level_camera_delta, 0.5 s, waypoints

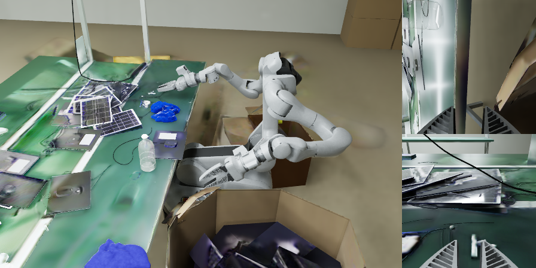R -247 989 1936, -92 36 15, 16 0 99, 24. L 17 978 1085, -86 51 -4, 51 86 -2, 31. Camera 1037, 0 56 83, 100 0 0

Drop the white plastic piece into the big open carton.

R501511507500501500502 L500500500500500500501
